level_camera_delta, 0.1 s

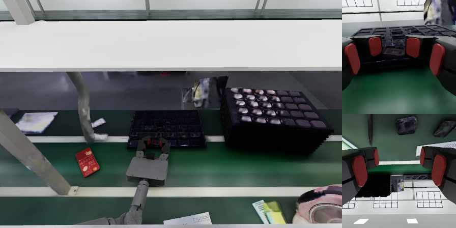R 230 715 102, 0 65 76, -100 -2 1, 106. L -85 758 606, 12 21 97, 99 7 -14, 17. Base. Camera 1529, 0 68 74, 100 1 0

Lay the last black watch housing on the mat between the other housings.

R500500500500500500500 L500500502500500500491 B500500500
